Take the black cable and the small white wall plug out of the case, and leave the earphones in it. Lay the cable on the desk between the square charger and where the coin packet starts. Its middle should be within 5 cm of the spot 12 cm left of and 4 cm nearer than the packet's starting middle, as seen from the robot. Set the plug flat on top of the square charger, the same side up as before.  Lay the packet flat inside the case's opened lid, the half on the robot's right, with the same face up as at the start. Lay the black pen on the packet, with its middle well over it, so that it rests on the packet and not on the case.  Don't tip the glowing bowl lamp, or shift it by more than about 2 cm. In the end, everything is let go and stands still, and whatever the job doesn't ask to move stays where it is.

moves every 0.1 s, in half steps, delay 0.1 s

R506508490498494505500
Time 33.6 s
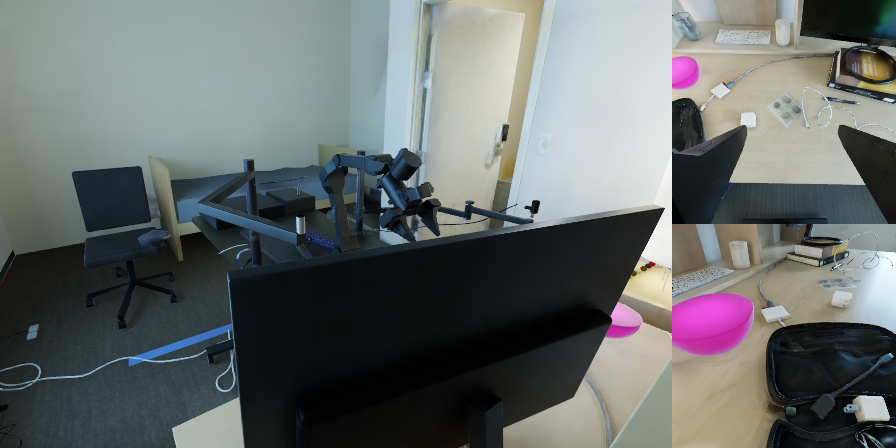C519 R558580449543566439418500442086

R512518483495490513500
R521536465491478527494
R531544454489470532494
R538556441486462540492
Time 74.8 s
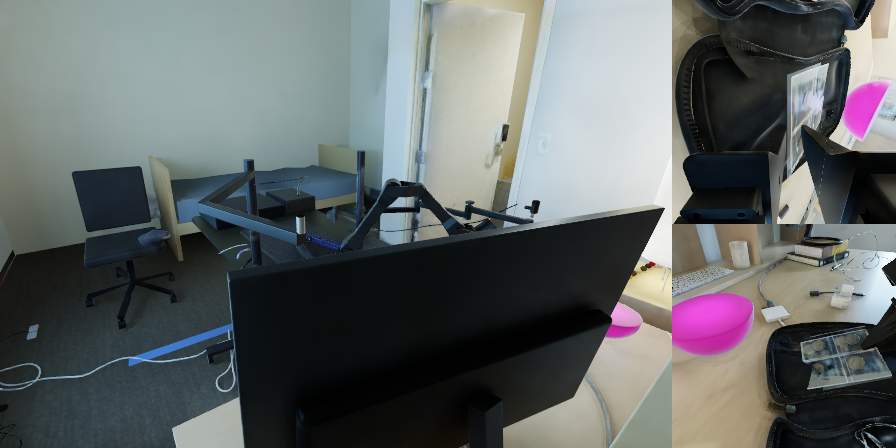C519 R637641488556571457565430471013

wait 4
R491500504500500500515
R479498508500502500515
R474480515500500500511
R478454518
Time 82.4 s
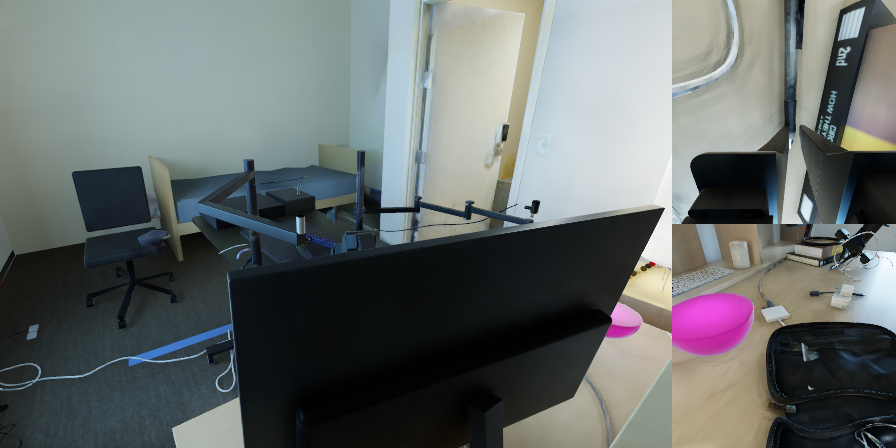C519 R536648368523584450535445424008

R500500500500500500495
R495484509500500500507
R491470518
R486450521
R481432521
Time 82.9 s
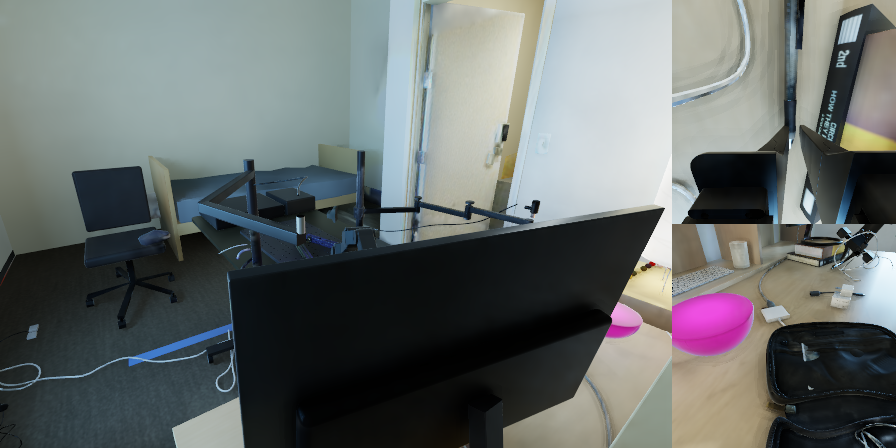C519 R535644371523584451534446423008

R482440518
R488456512
R494478505
R498490501
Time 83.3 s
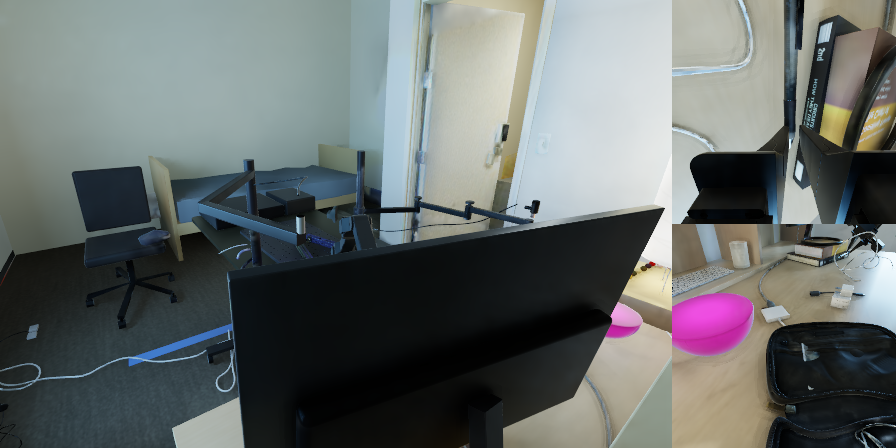C519 R532636374523584451534446423008

R502494499
R499496498
R499494498
R501494497
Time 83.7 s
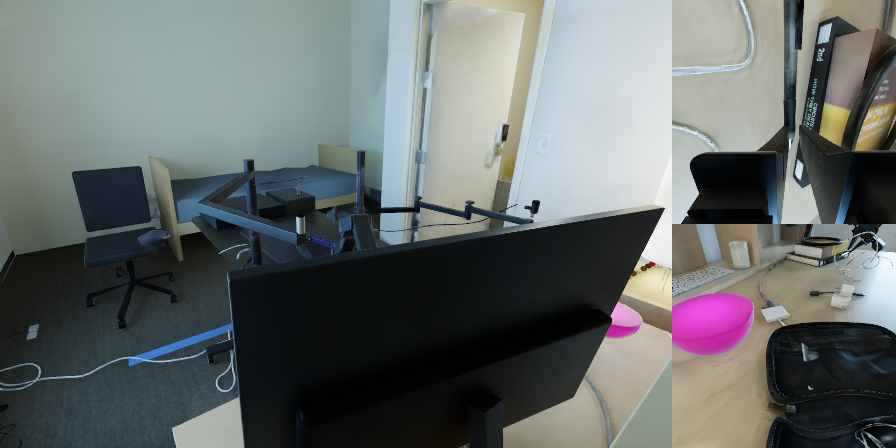C519 R532636374523584451534446423008

R502494499
R499496498
hold
hold
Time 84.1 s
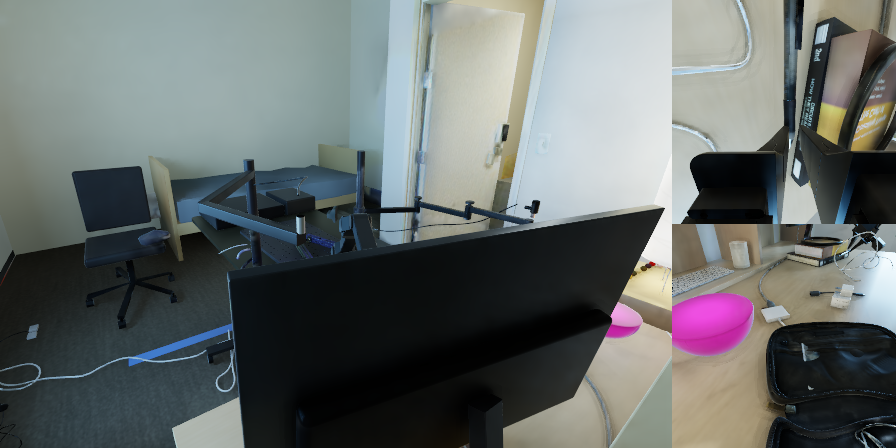C519 R532635373523584451534445424008

hold
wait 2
R497484508
R492466515
R486436531
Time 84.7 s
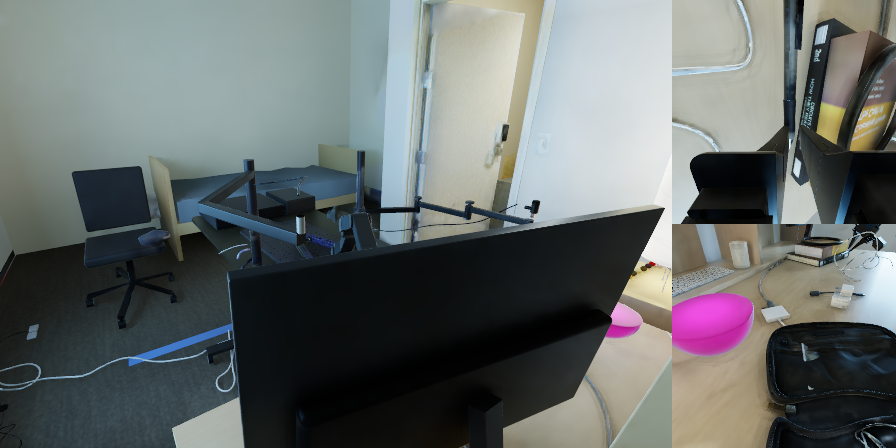C519 R532633374523584451534446423008

R480412541500502500500
R492402555504506496500
R506400566506510490500
R535424574512516483500
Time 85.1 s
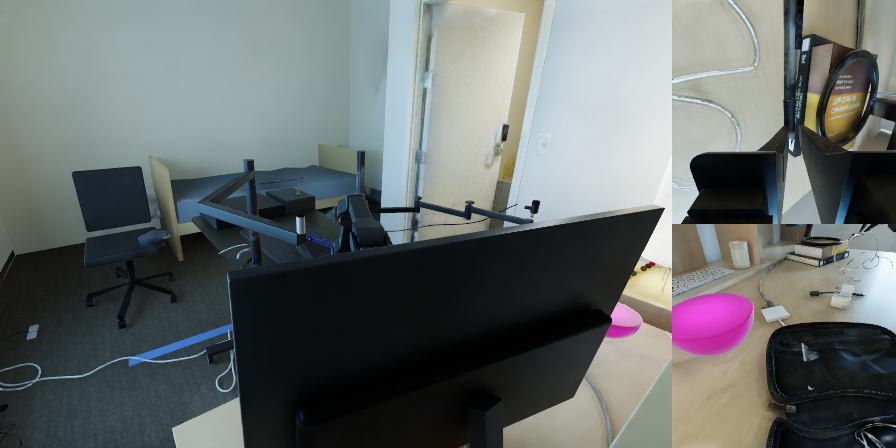C519 R530613385523585452530447421008

R555444575515522477500
R574468582521526474500
R583478586522528473500
R588492588524528472500
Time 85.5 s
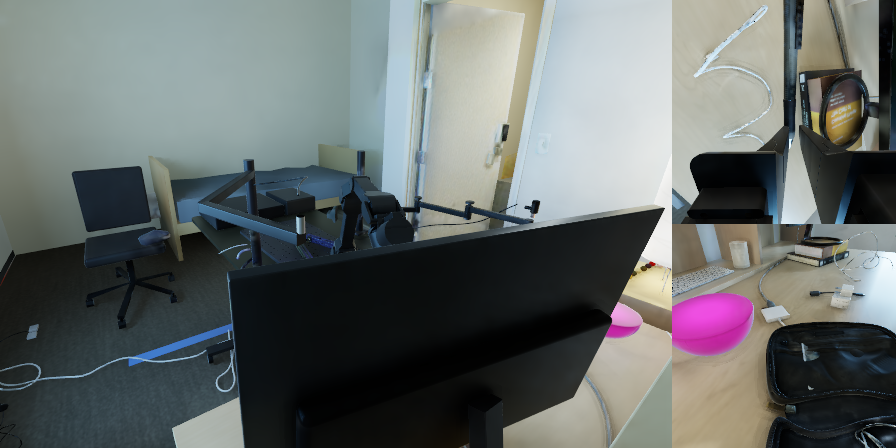C519 R543605400529586458507454411008

R590498587525528474500
R588506588528528475500
R588508588529528477500
R588514588530526479500
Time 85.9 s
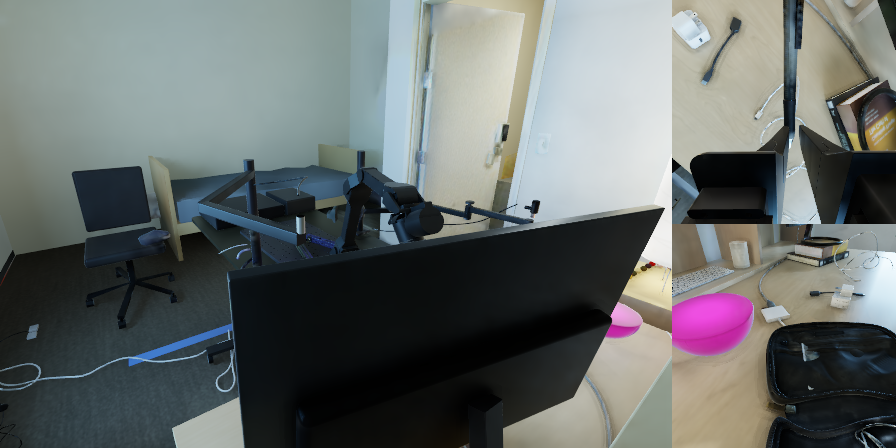C519 R561606418536587467482472406008

R588516588529526481500
R588522588530526483500
R588524588530526485500
R586528587532524488500
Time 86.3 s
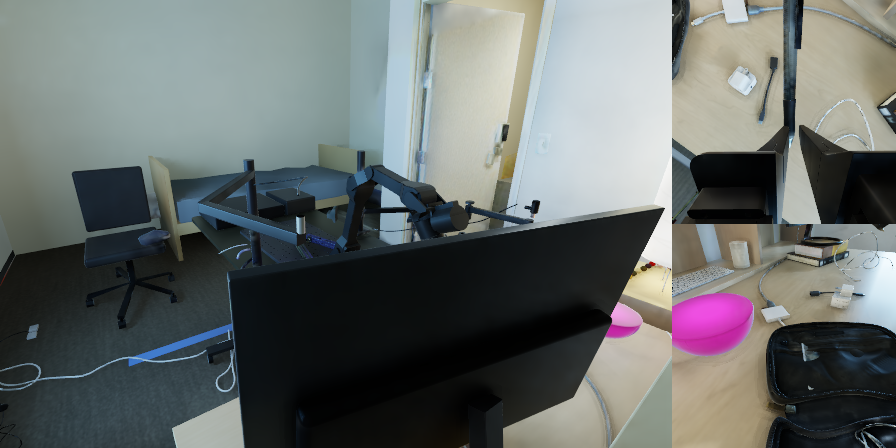C519 R578610436541589478463494407008

R588528588533524490500
R586532587534524492500
R588532588533524495500
R587534586532524497500
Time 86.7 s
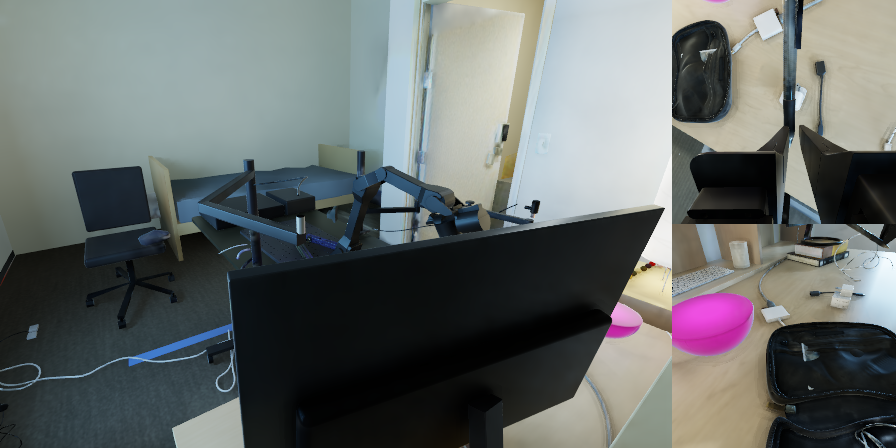C519 R593615451542590490450514415008

R587532586532524497500
R586532587531526500500
R586534587532526502500
R586534587531528505500
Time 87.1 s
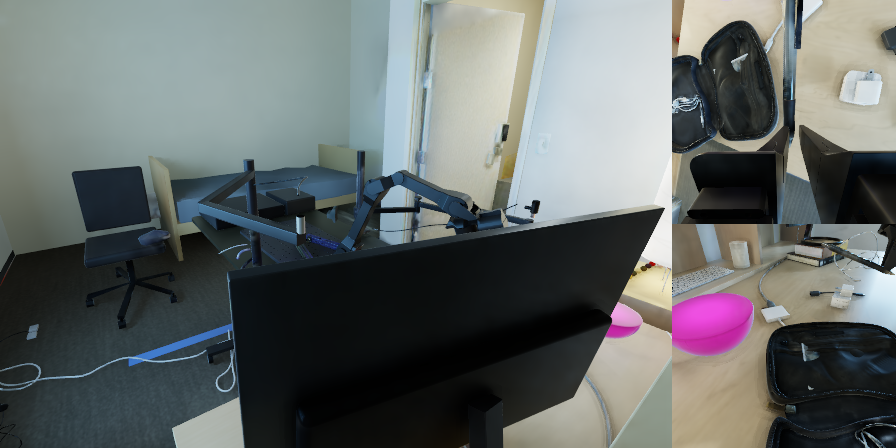C519 R610622469541591502436531430008

R586532584530528507500
R587536582527530509500
R585542581527528509500
R574554559521522507500
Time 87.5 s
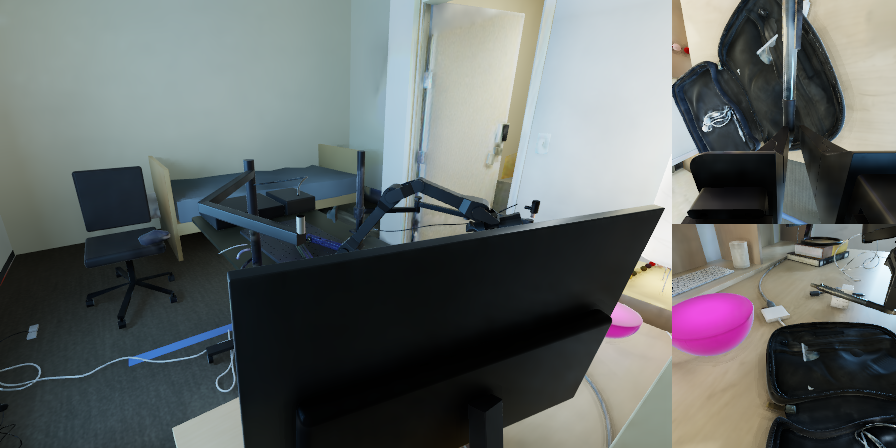C519 R630631488537592512420539454008

R563558542514518506500
R540554518506510504500
R525546505
R512534496
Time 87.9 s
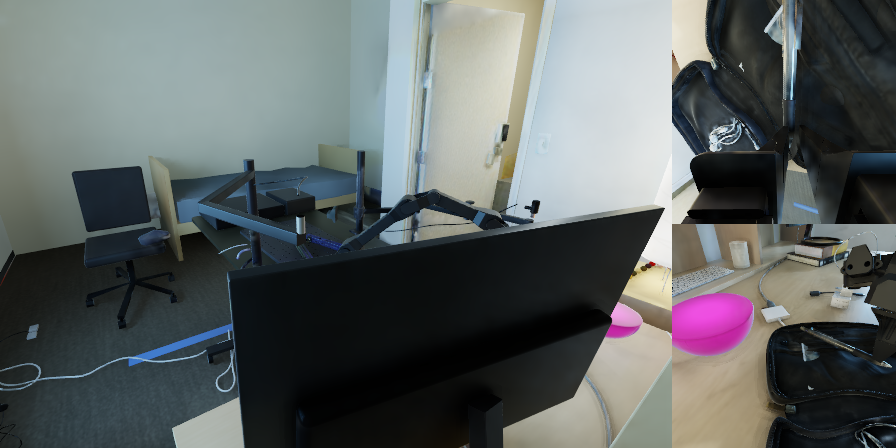C519 R638643493535592515415539463008

R506528499
R503514501
R500506500
hold
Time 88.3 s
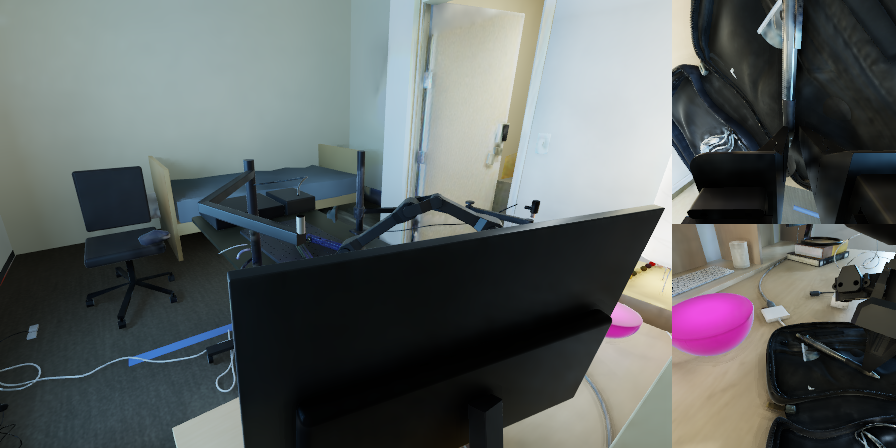C519 R639646493536592515416539463008

hold
hold
R501500502503500501514
R498498501501500502511
